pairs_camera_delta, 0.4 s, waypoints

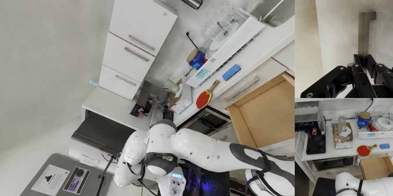R 677 303 578, 72 -24 65, -55 -77 32, 17. Camera 544, -89 -43 -15

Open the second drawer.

position x=+2 y=+7 z=-11 rotation rx=-1.3 ry=+1.8 rz=+0.5 grip=-13
